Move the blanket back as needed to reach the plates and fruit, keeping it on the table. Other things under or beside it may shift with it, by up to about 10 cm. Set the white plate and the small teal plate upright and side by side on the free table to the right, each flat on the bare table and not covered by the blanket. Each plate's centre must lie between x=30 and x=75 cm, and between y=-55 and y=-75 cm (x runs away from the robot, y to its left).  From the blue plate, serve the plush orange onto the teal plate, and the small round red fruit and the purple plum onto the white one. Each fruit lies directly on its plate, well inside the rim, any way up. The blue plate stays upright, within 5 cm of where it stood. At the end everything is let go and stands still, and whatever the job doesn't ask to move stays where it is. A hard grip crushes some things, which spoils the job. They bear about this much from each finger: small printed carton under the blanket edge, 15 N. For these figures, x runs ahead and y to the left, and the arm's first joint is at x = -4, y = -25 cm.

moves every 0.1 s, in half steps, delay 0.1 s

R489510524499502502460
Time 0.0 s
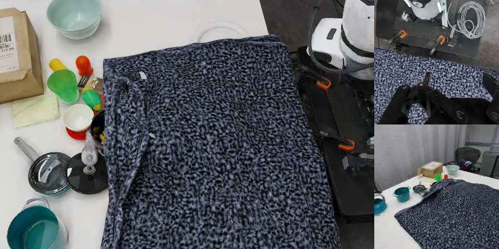C559 R579665357526596513527505404087e664575404

R478522547499502504460
R467532571498504506460
R459538587498502506463
R459540593498502509473
R461540594498502509483
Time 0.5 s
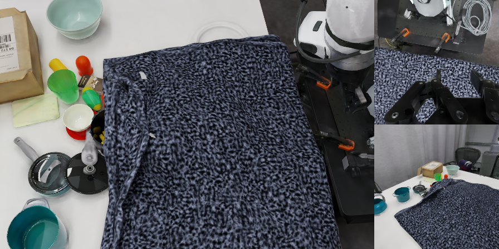C559 R574670366526596511524504403045e664575404

R462538593498500509493
R462538593498500512500
R462536593498500512500
R463536591498500512500
R465536592498500509500
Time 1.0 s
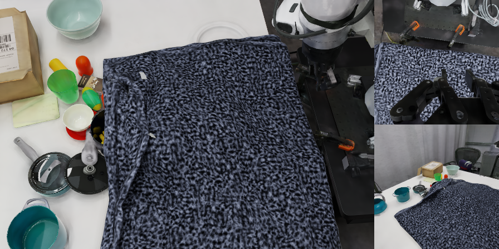C559 R567677382522597509522504402037e663575404

R463538591498500509500
R462540590498500509500
R461540591499502507500
R459542590499502507500
R459542590499500507500
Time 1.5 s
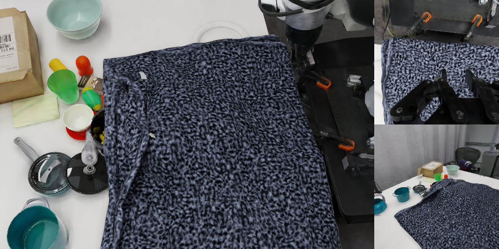C559 R560684397517598506519503402037e660574403

R459542590499500507500
R459542590499500507500
R459542590499500507500
R459542590501500506500
R459540590501500506500
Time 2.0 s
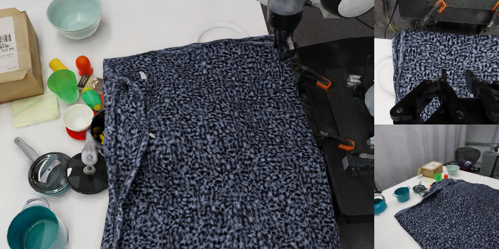C559 R553691413513599504516502401037e652572404

R458540592501500506500
R455538592501500506500
R452536595501500506500
R451536594501500506500
R450538595501500506500
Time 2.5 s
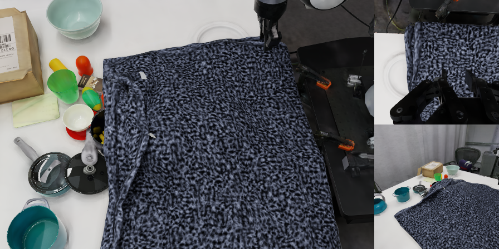C559 R547699427509600503514501401037e641571406

R450538595501500506500
R450538595501502506500
R451540594
R449540593498502506500
R449540590498502506500
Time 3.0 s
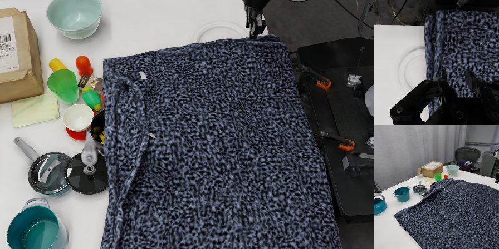C559 R540706443505600503512502401037e628572409

R449540587497502508500
R459528564
R463526560
R465522554499500504500
R466518552498502506500
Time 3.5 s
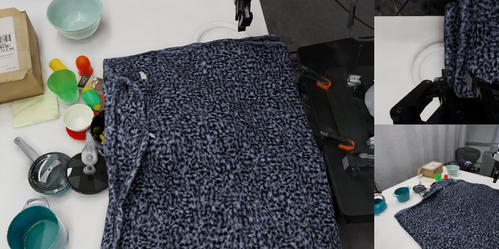C559 R534712455503600502510501401037e617575412

R471516546
R473514540
R477510535
R478508531
R479506529499500504500
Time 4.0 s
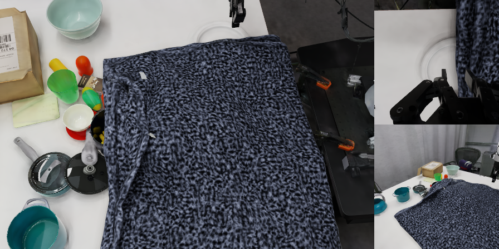C559 R531714461502600501509501400037e611577413

R480506528
R482506526
R482506526
R485504522499500504500
R486502517
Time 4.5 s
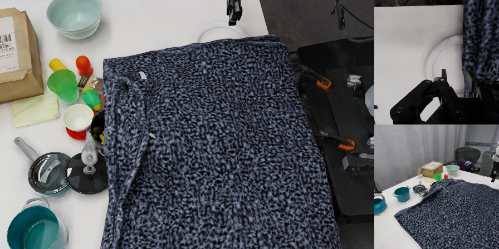C559 R529716464502600501509501400037e608578414

R490500513
R491498511
R490498510
R491496508
R494498508
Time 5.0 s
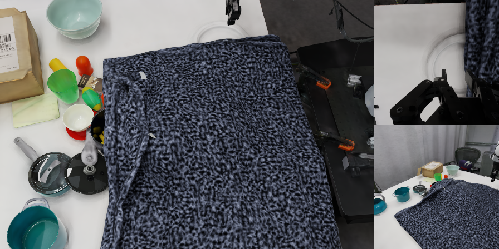C559 R529716465501600501509501400037e607578415

R495498506
R498500503
hold
hold
hold
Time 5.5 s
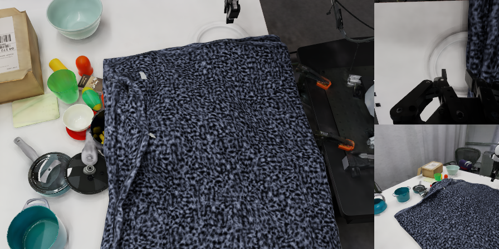C559 R528716466500600500509500400037e606579415

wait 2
R484522500484500500462
R470546502468502498462
R465568505465500495464
R465580508468500492474
R471570505477498494484
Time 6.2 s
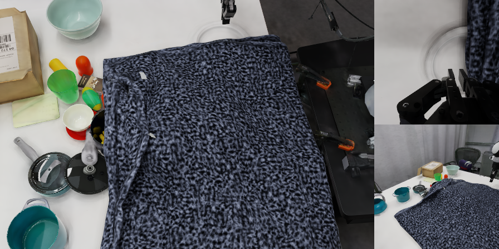C559 R525722467499599487508487401005e600583418

R477560497484498495495
R483548492488498496500
R489536488491500495500
R493526489492500497500
R496520489494500498500
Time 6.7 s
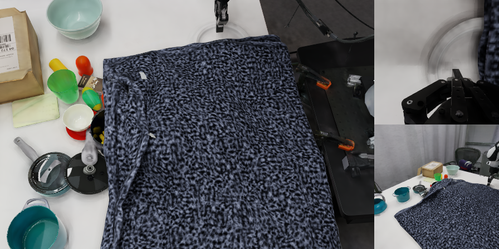C559 R522733467501598482508482402000e591590423

R497516490
R499514492
R498514493
R497516495
R497516495
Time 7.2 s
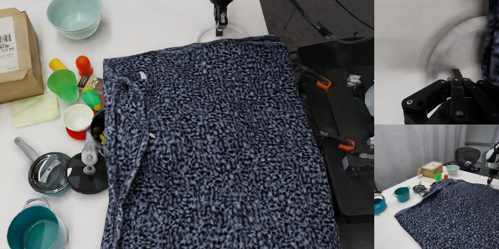C559 R522736467502598480507480402000e589592424

R497512495
R497508495
R497508495
R497508495
R497508495
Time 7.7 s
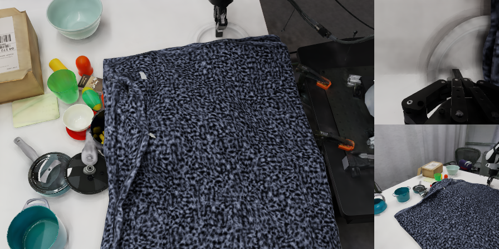C559 R522737467502598480507480402000e589592424

R498508496
R498508496
R501508496
R501508496
R501508496
R501508496
R501508496
R501508496
R501508496
R496498512
R492490527
R481490546504500501500
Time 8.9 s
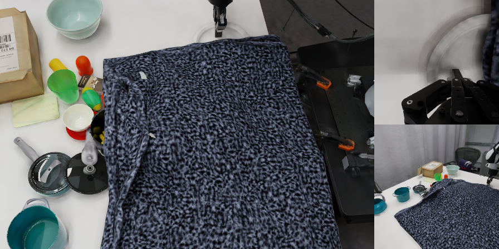C559 R521737467501598480507480402000e588593425

R475490564508498499500
R468490579511498499500
R466490591515498497500
R458492594517498495500
R452494592518498494500
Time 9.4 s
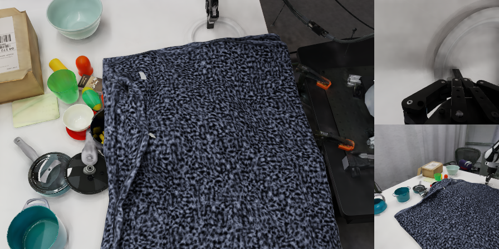C559 R514736478498599485508485401000e585597428

R437496575518500494500
R427498560516502492500
R419498535515502491500
R412498517512502492500
R412498502512502492500
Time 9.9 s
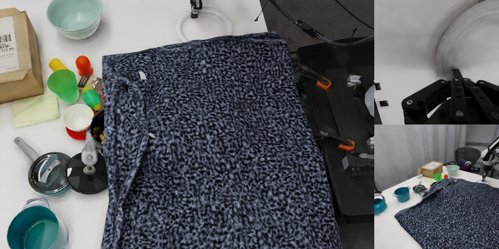C559 R500736487496600492509492401000e579604429

R412496492510502490500
R412490489510502490500
R414490486510502490500
R415490488510502490500
R415490488510502490500
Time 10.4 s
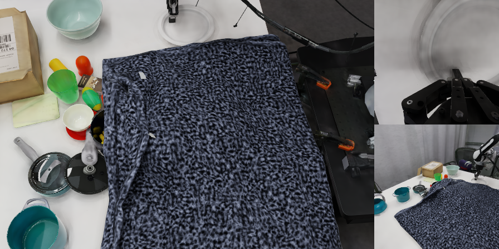C559 R482737482496600495509495401000e572613428

R413490490510502490500
R412490489512504492500
R411490490511504493500
R409488492509502492500
R436488500509502492500
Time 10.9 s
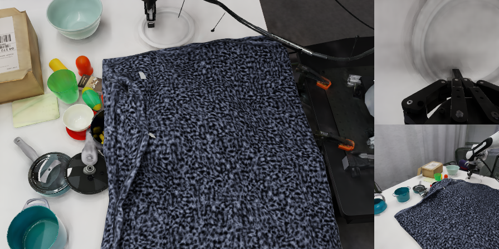C559 R466737477496600496509496400000e566625427

R441490504509502492500
R448490505509504492500
R461490507509504492500
R474480510509504492500
R486468514509504492500
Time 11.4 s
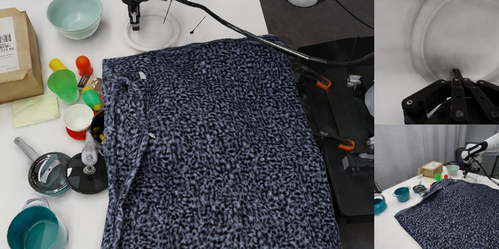C559 R456737475497600496509496401000e563636428

R506448518508504493540
R522426520509504495540
R526428518508504493540
R527434514509502492534
R528448510507502491525
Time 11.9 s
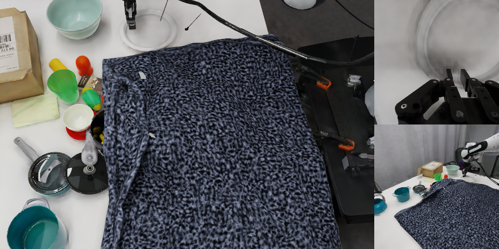C559 R454733476495600497509497400030e563637428

R531458506507502491515
R532464505506502489506
R530464504506502489500
R524464501506502492500
R518468499505504494500
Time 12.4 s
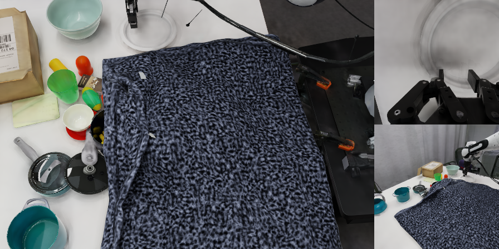C559 R456730477498600499509499400046e563635428

R512480497
R508492499
hold
R499508504
R495508503
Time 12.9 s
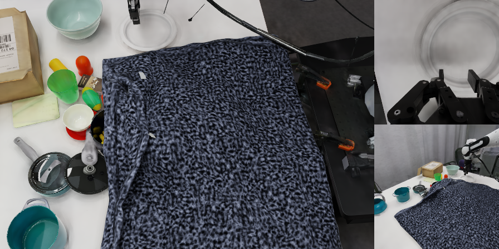C559 R459727477501600500507500400046e564630427

R492504504
R490502503
R490502503
R490502503
R490502503
R490502503
R517498498488498498500
R542494492477498497500
R568490488464496494500
R585482480454496494500
R595472473448494492500
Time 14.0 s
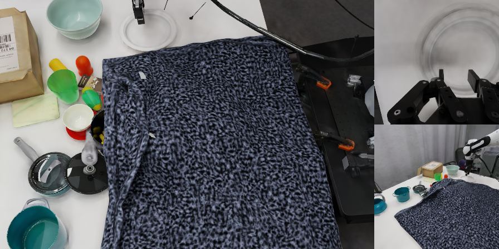C559 R465728478504600492507491401046e566629430

R597464465447494493500
R596460456445494495500
R594462452445494495500
R595466445444494494500
R593470441443494495500
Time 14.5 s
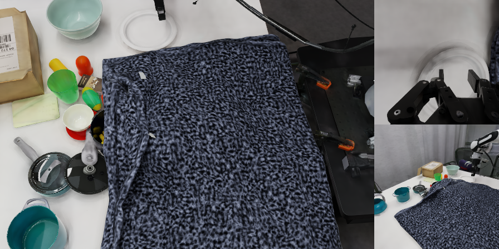C559 R482725476512593465506464407046e570626438

R586476433443494495540
R580480428441494497540
R572486422443494498539
R565492419444494499530
R541494436458494502520
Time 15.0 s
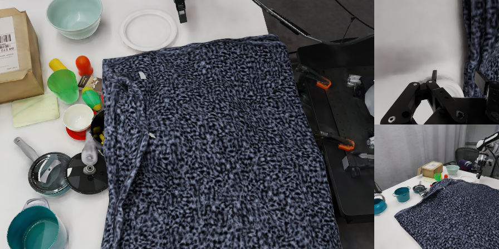C559 R497725467520577439504438422076e574626444

R531498438460496502511
R526496442463496501500
R525496443465496503500
R519494454469498504500
R514492460472498506500
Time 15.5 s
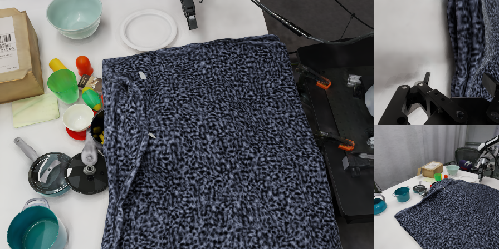C559 R504727459524565428503426433088e575628447

R511488463475498506500
R509486466475500506500
R508486468475500506500
R509486469477500507500
R508488471477500507500
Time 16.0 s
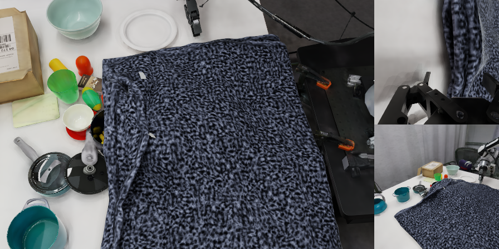C559 R507728455526559424502421439088e575631448

R507488472478500505500
R503486474481500508500
R499484479484502508500
R495482483485502509500
R495480483487502507500
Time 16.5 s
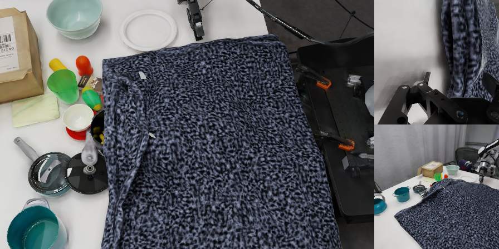C559 R508729453527556422502418442088e575632449

R496480486487502507500
R496480486487502507500
R497484490489502507500
R499488494493502505500
R501494496
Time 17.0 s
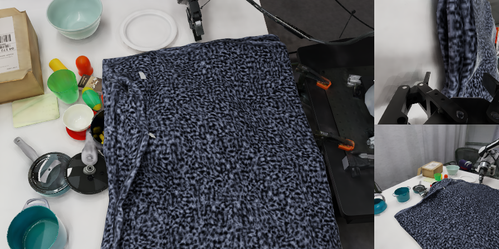C559 R507727452525553419504415447088e576632450

R501496496
R501498496
R501496496
R501496498
hold
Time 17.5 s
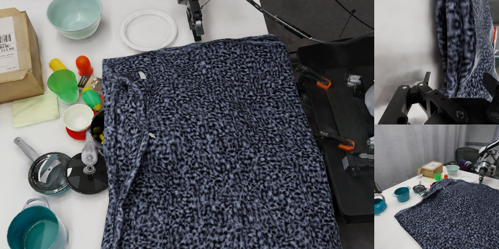C559 R508727451524552418504415448088e576632450

hold
hold
hold
hold
R500506503
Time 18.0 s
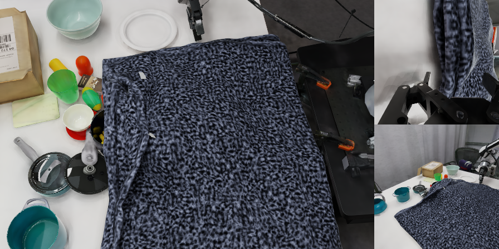C559 R508726451524552418505415448088e576631450

R500506503
R500506503
R499506504
R499506504
R499504502
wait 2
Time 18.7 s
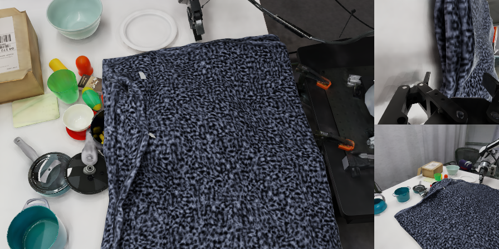C559 R508726451524552418504415447088e576631450

hold
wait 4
R502502488
R504502473
R504502460
R504498450
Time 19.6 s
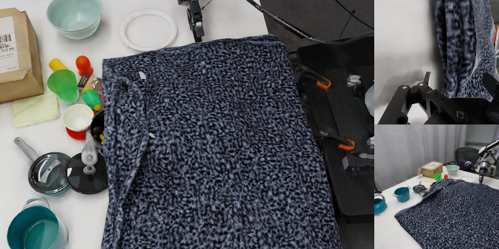C559 R508728449525553419504416447088e576630449

R505494445
R505490443
R505490443
R505490443
R502478458495502503460
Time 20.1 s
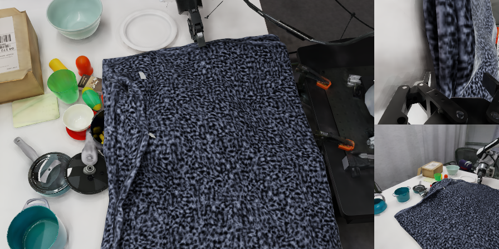C559 R509729441526553420503416446088e575624445

R500464474495502503460
R497452488496502505460
R496444492496502505460
R497434490495502503460
R500430490494502501460
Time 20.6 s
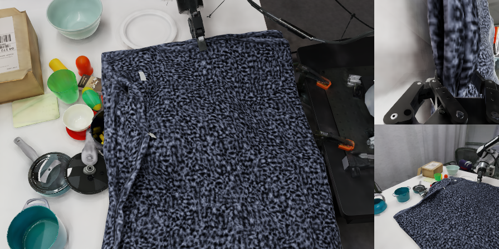C559 R509723439525554420505416445055e577619443

R500426490494502501460
R499424492496502499460
R499422494497502500460
R498422496500500500462
R500420497500502500466
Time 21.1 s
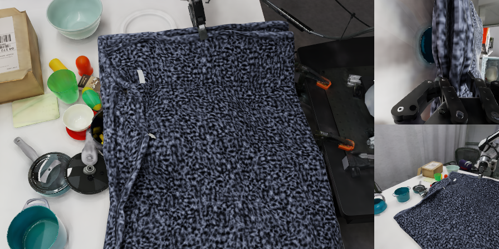C559 R509709439525553419505416446033e580612442

R502412497498500499467
R504426495497500498467
R504444495497500498468
R505464494
R507476495494500498490
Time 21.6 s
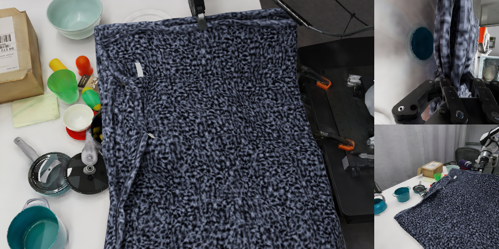C559 R508701439524555420506417445031e582608440

R507478495494500498490
R507478495494500498490
R505478494494500498490
R504480495
R502486497
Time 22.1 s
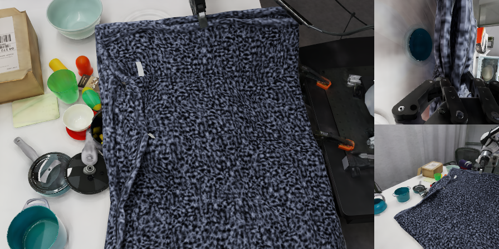C559 R509699439525553419505416446031e583608441

R500492497
hold
hold
hold
hold
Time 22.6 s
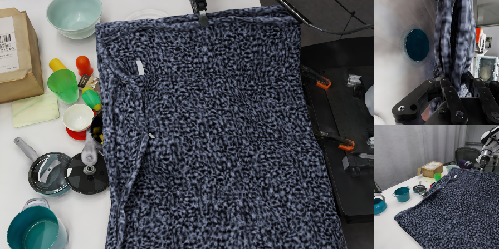C559 R509698438525552418505415447031e583607441

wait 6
R501466493497500500490
R501428486494500498490
R504382475491500498490
R505350471490502500490
R509334466489502501490
R511330463489502501490
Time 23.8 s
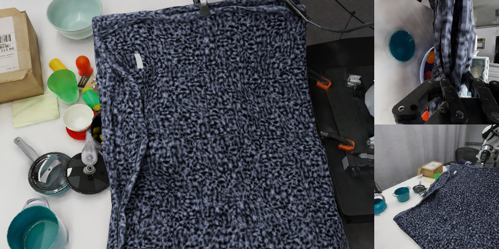C559 R510680434526547416504412452031e586602439

R513338454489504501490
R512344446488504498490
R512354430488504498490
R515360417487504497490
R516366406487504497490
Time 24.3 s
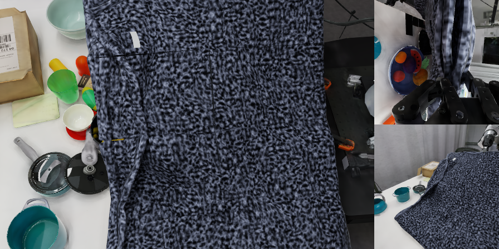C559 R511651424527542413504409458030e593593433

R518370400487506497490
R519374395488506496490
R519376392488506496490
R520380385488504496490
R519384383485504496490
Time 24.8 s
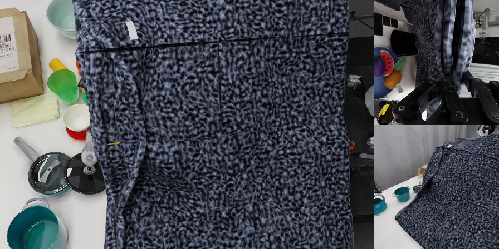C559 R513626406528535410502407464030e600585426

R518402387487506497490
R517420396488506496490
R515436404488508496490
R511448409488508496490
R505456410487510497490
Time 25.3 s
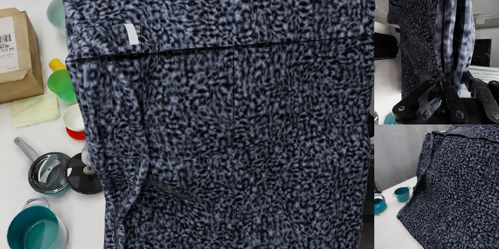C559 R517610386530529409501405470030e607579418

R503460410487510497490
R501464406488510496490
R499468405488510496490
R499470402488510496490
R499474402488510496490
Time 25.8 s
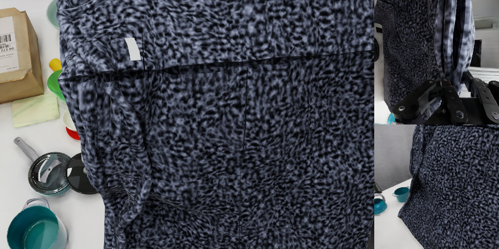C559 R519602370531521407499403477030e612576412

R497478401488512496490
R496480402488512496490
R496482402488512496490
R496484402488512496490
R496484402489512494490
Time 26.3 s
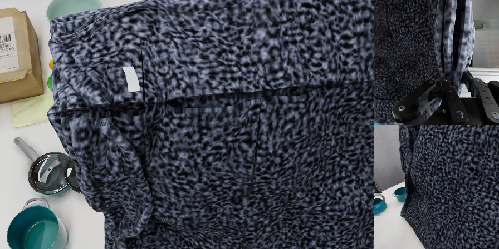C559 R521597352531514406497401485030e616574407

R498484403489512494490
R498482403489512494490
R496480405489512494490
R495476407488512493490
R495470409487512494490
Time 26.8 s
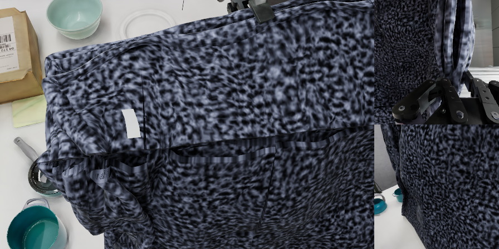C559 R523594333531508405495401490030e619573402

R494446414485512493490
R491424419483512492490
R488394442483512492490
R483372464483514492490
R471392510486512492490
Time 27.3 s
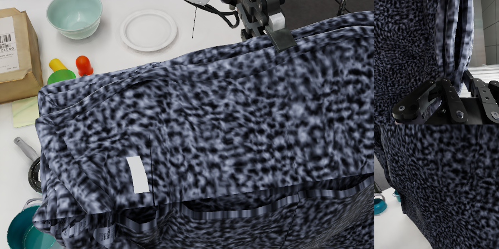C559 R526585319530500405490401497030e622573399

R461418546489512494490
R456448572491512493490
R453464588491508493490
R457470593492506491490
R458474592492504491490
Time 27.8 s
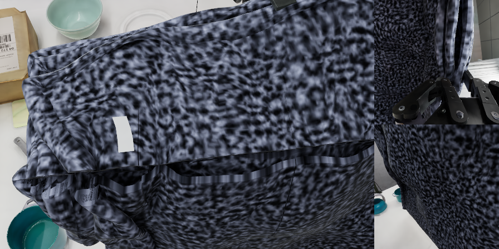C559 R523577328526498404486401498030e623573400

R457476589493504492490
R457478589493502492490
R457482589496502492490
R459484590496500492490
R461498581499500494490
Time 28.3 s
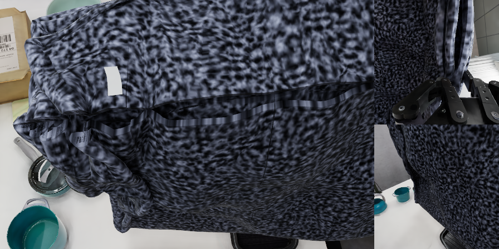C559 R519576343525495403481402500030e620573404

R460510573502500494490
R464532548505500497490
R470548528508498499490
R475558509510498500490
R478560498508498503490
